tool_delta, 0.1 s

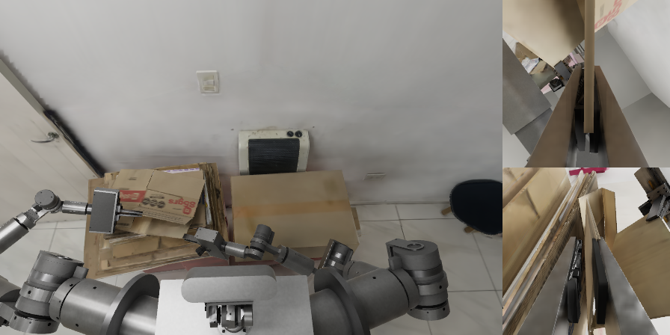R -253 1200 366, -91 30 30, -26 -95 17, 7. L -437 1132 439, 95 30 1, 18 -59 79, 2. Camera 1431, 0 87 50, 100 0 0

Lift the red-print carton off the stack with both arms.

R499501508500500500506 L500500500500500500498
